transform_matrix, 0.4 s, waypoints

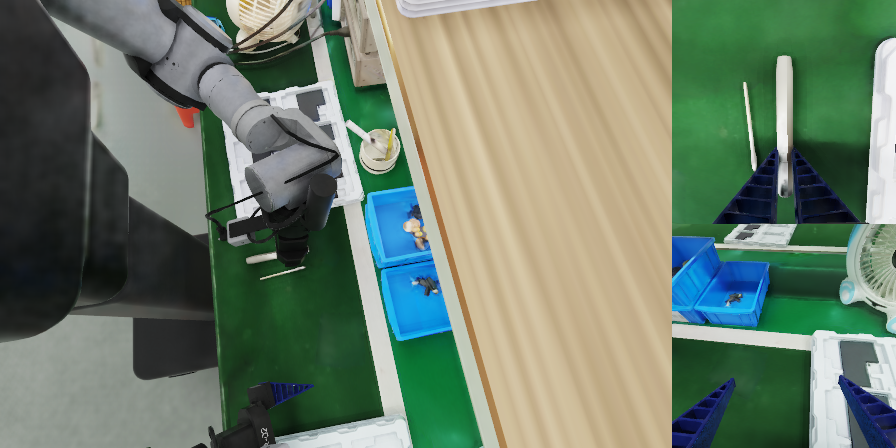R 243 -332 139, 82 11 -56, 14 -99 0, 103. L 224 -34 21, -25 -15 -96, 0 99 -16, 15. Camera 295 -197 707, 5 28 -96, 98 -18 0
right matrix: 0.555 0.138 0.820 0.243 0.079 -0.990 0.113 -0.332 0.828 0.002 -0.561 0.139; gripper: 0.103
left matrix: -0.969 -0.002 -0.246 0.224 0.037 0.988 -0.153 -0.034 0.244 -0.157 -0.957 0.021; gripper: 0.015

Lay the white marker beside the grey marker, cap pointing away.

right matrix: 0.555 0.138 0.820 0.244 0.079 -0.990 0.113 -0.331 0.828 0.002 -0.561 0.139
left matrix: -0.969 0.001 -0.246 0.224 0.039 0.988 -0.148 -0.034 0.243 -0.153 -0.958 0.019; gripper: 0.025
